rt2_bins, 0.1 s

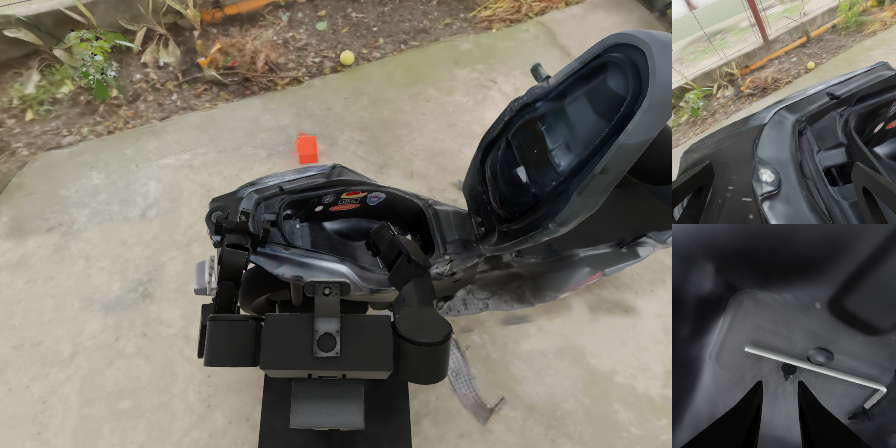R 487 -139 561, 1 21 -98, -78 -61 -13, 25. L 376 250 1046, 93 2 -36, -9 -95 -29, 99. Camera -168 -41 2066, 46 3 -89, 3 -100 -2

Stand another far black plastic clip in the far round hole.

0 128 127 127 127 128 128 189 128 128 128 128 128 128 2
